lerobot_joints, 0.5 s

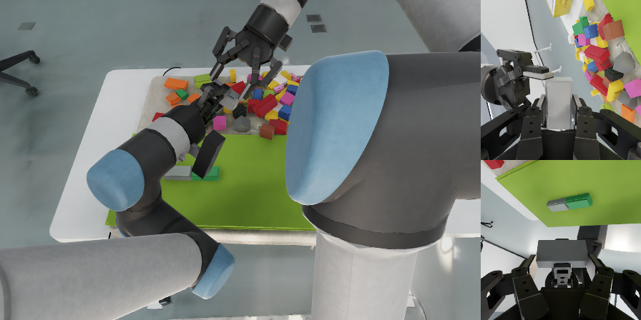R joints -180 -54 57 -46 -55 9, 561 28 205, -60 58 -56, -52 -81 -27, 60. L joints -218 -77 138 -225 -81 104, 539 47 190, 85 -46 -27, -9 37 -92, 31. Camera 86 -6 625, 57 2 -82, 0 -100 -3
{"right_j1.pos": -179.8, "right_j2.pos": -54.1, "right_j3.pos": 56.9, "right_j4.pos": -46.0, "right_j5.pos": -54.8, "right_j6.pos": 9.4, "right_grip.pos": 71, "left_j1.pos": -218.0, "left_j2.pos": -76.6, "left_j3.pos": 137.6, "left_j4.pos": -225.3, "left_j5.pos": -80.9, "left_j6.pos": 104.2, "left_grip.pos": 37}

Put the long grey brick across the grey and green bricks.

{"right_j1.pos": -179.8, "right_j2.pos": -54.0, "right_j3.pos": 56.8, "right_j4.pos": -45.9, "right_j5.pos": -54.8, "right_j6.pos": 9.4, "right_grip.pos": 90, "left_j1.pos": -217.9, "left_j2.pos": -76.6, "left_j3.pos": 137.6, "left_j4.pos": -225.4, "left_j5.pos": -81.0, "left_j6.pos": 104.1, "left_grip.pos": 0}
